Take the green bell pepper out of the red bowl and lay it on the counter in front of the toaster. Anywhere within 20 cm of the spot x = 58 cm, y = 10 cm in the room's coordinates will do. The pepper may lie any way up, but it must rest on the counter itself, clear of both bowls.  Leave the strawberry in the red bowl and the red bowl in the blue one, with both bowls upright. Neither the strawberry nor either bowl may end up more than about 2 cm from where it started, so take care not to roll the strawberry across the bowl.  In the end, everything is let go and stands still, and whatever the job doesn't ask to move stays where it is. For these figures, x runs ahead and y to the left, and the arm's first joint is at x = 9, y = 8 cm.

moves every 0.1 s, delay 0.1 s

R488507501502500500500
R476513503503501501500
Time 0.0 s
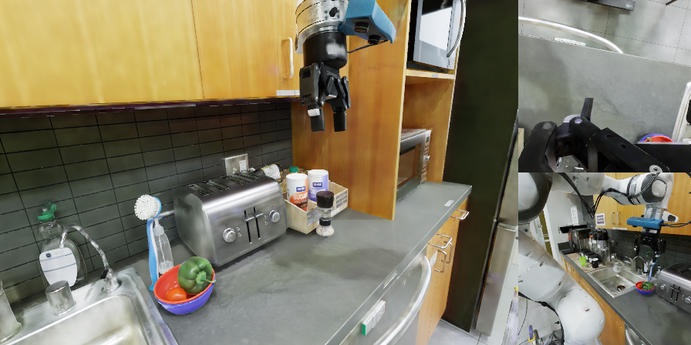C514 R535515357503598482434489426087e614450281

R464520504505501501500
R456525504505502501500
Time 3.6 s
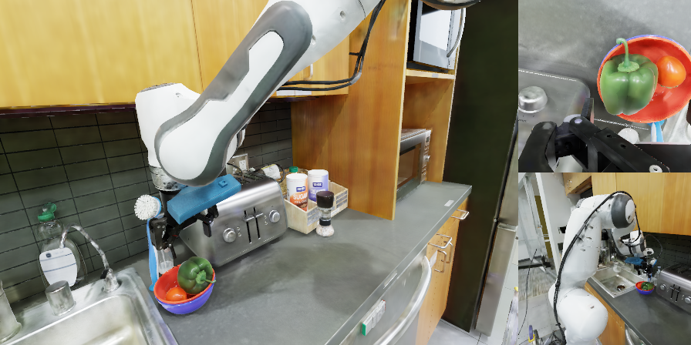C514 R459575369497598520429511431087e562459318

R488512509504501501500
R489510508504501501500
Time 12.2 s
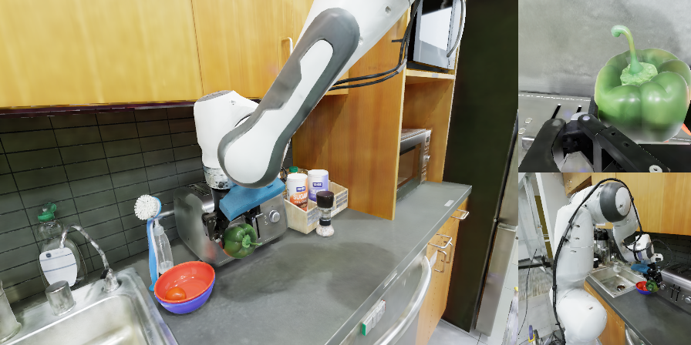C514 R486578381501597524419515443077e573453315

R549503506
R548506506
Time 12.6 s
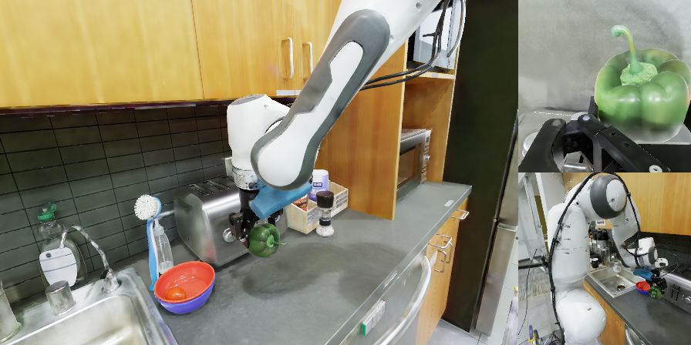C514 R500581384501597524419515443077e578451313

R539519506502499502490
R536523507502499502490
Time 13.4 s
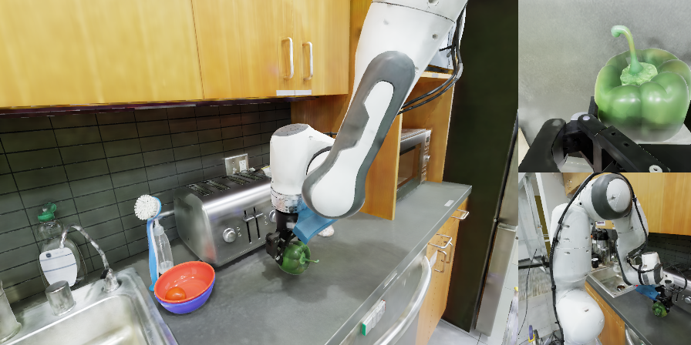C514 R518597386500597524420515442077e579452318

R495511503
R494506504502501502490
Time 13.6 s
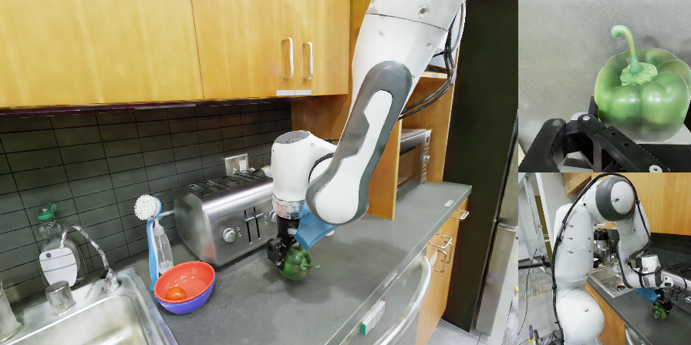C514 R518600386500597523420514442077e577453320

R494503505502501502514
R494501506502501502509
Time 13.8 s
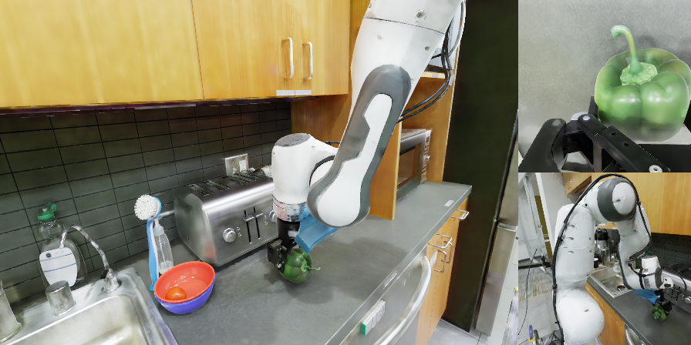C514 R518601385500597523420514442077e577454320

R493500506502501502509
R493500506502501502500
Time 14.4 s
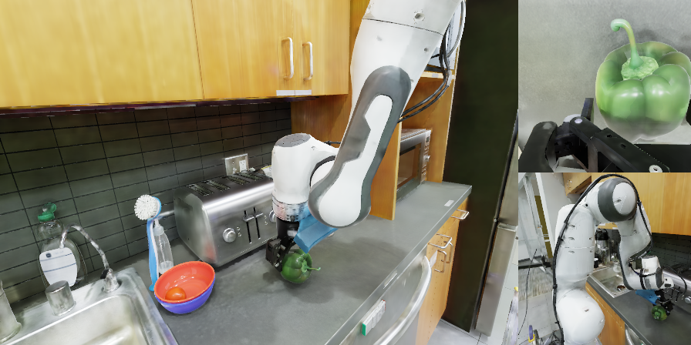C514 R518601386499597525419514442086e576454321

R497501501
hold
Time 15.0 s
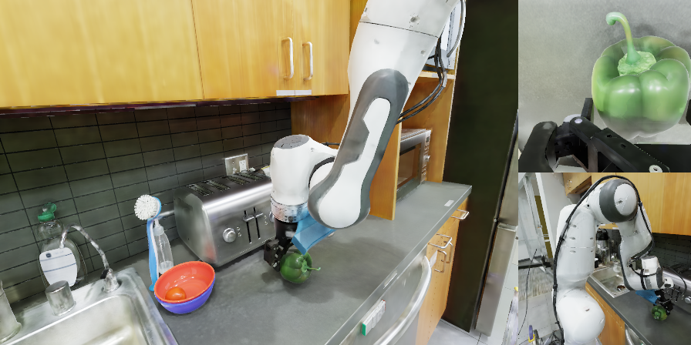C514 R516601387499597525419514443086e576454321

R502456487
R507442482
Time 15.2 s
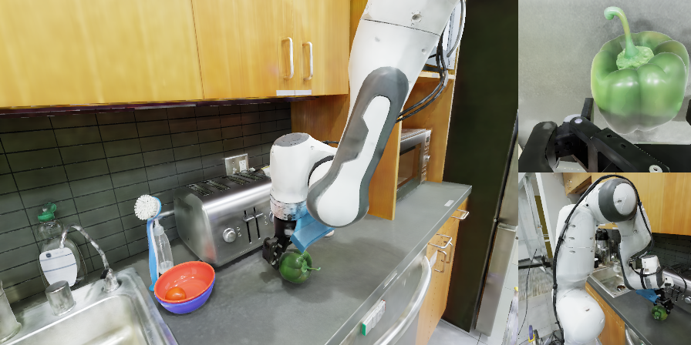C514 R515599388498597526418513444086e577454320

R512434477
R516438476499498498500
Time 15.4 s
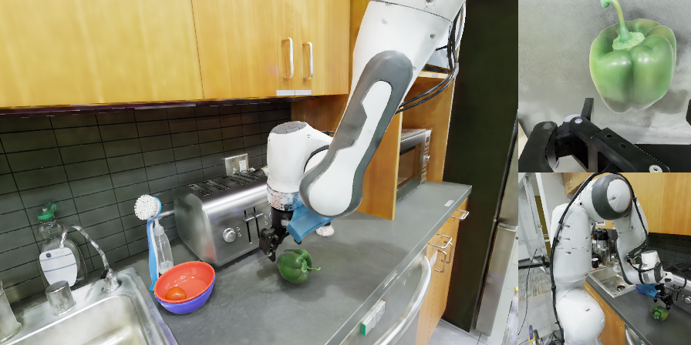C514 R514592387497596526418513444086e580452316

R519446476499498498500
R518465479499498498500
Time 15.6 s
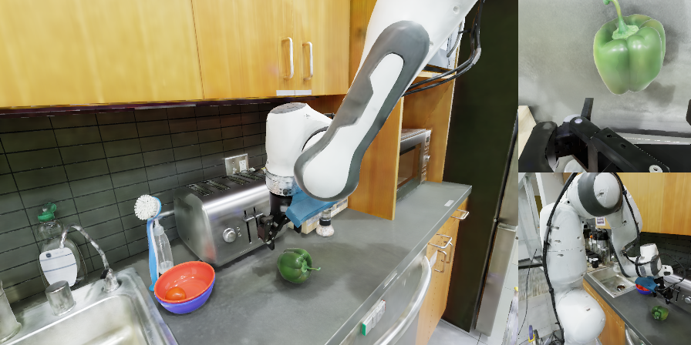C514 R514583386497596527418513444086e585449309

R517481481498498498500
R514493484497498498500
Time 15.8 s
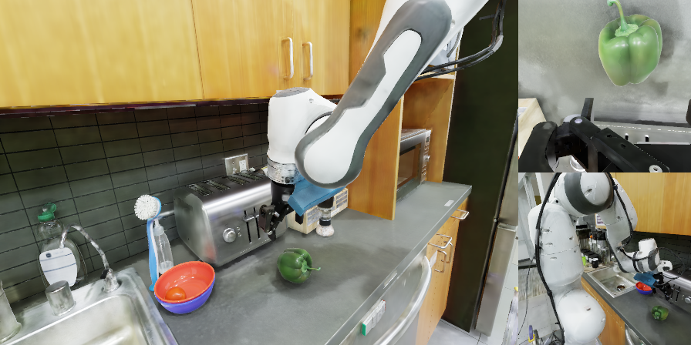C514 R515577385497596528418514445086e590448305

R512498486497498497500
R510499488497498497500
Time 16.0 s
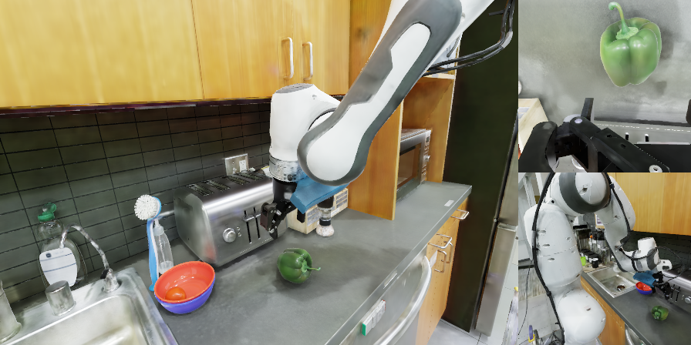C514 R516576384497596528418513444086e591448304

R509498488498498497500
R507497490498498498500
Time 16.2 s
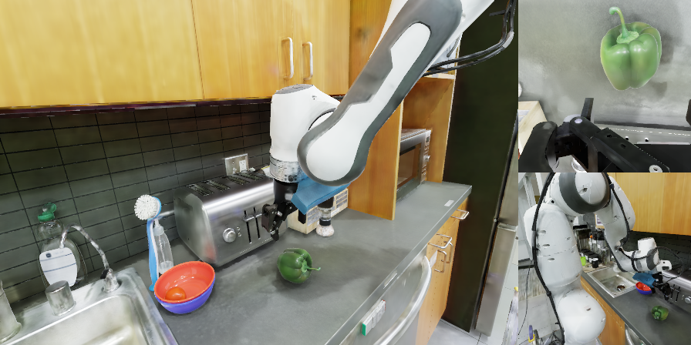C514 R517577383498596526418514444086e591448303

R506496493
R505496497
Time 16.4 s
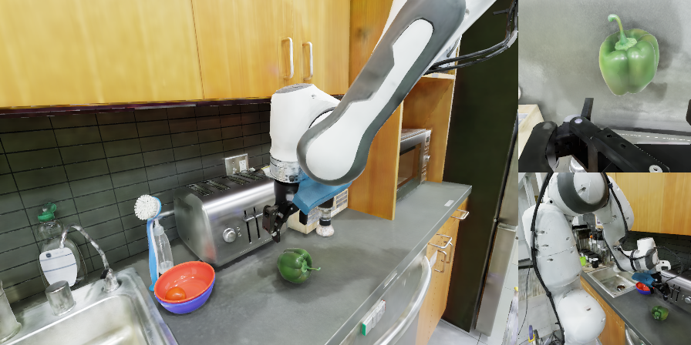C514 R517577381499597525419514443086e592447303

R503498501
R502500502
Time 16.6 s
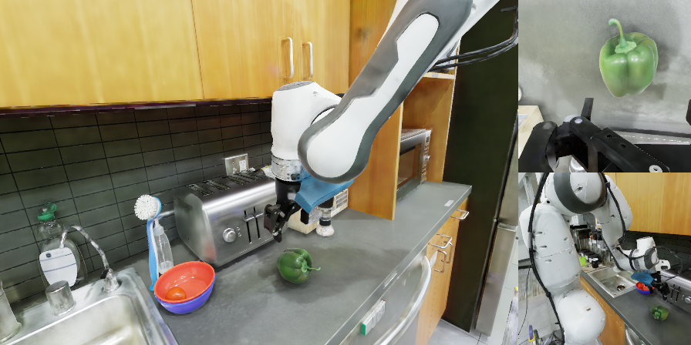C514 R518576381499597525419514442086e593447301

R500501502
R499502501
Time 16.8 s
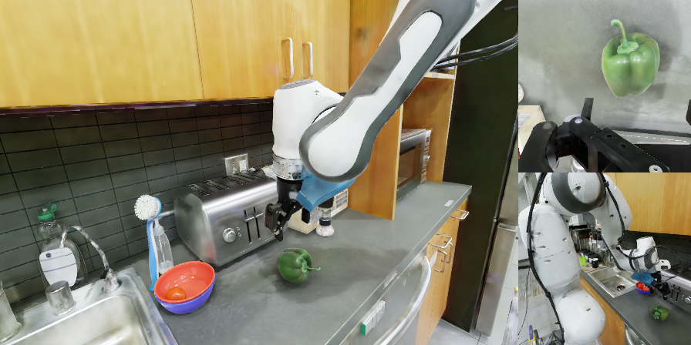C514 R519576381499597525419514442086e593447301

R498501501
R498501501
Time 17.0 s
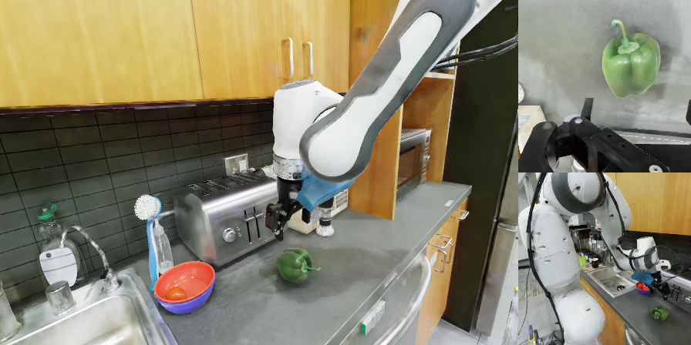C514 R519576381499597525419514442086e593447301

R498501501
R498501501
R498501501
R498501501
R498501501
R498501501
R498501501
R498501501
R498501501
R498501501
R498501501
R498500501
hold
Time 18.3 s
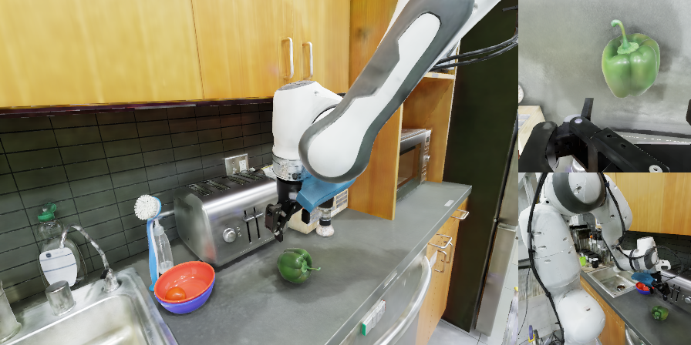C514 R519576381499597525420514442086e593447301

hold
hold
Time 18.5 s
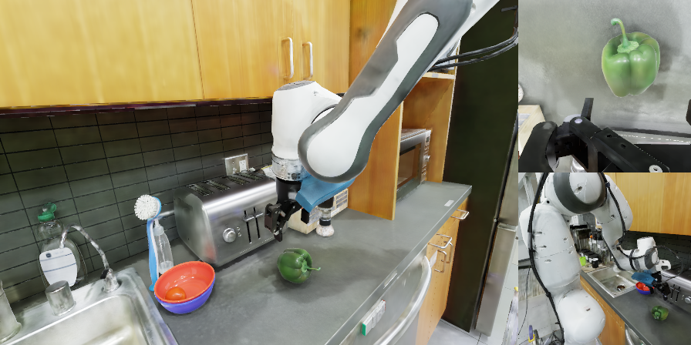C514 R518576381499597525420514442086e593447302

done
